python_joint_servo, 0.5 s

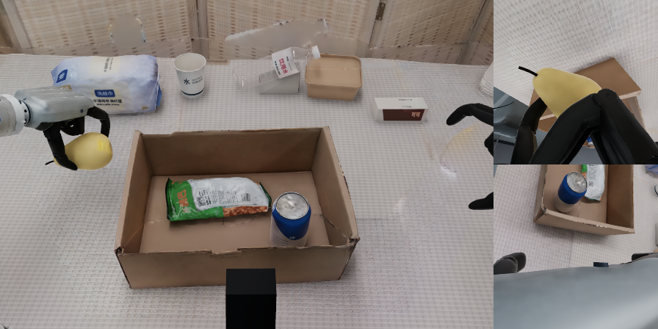R joints 7 -51 1 -119 -96 80 -18, 307 -276 261, 25 58 -78, 91 14 39, 101, tips -4 77 139, -9 164 140, -18 80 87, -32 84 75, -49 86 65. L joints -45 -58 -8 -84 95 31 -17, 434 280 138, -22 -45 -87, 90 -44 0, 68, tips 22 83 131, 41 140 145, 31 82 79, 47 86 69, 60 82 58. Camera -65 1 689, 65 1 -76, 2 -100 0
right.servo_j([0.122, -0.897, 0.023, -2.085, -1.674, 1.394, -0.318])
right.gripper.move(0.101)
right.move_thumb(-0.004, 0.077, 0.139)
right.move_index(-0.009, 0.164, 0.140)
right.move_middle(-0.018, 0.080, 0.087)
right.move_ring(-0.032, 0.084, 0.075)
right.move_little(-0.049, 0.086, 0.065)
left.servo_j([-0.781, -1.013, -0.132, -1.467, 1.665, 0.549, -0.304])
left.gripper.move(0.068)
left.move_thumb(0.022, 0.083, 0.131)
left.move_index(0.041, 0.140, 0.145)
left.move_middle(0.031, 0.082, 0.079)
left.move_ring(0.047, 0.086, 0.069)
left.move_little(0.060, 0.082, 0.058)

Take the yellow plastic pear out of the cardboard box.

left.servo_j([-0.740, -1.244, -0.081, -1.141, 1.706, 0.611, -0.399])
left.gripper.move(0.023)
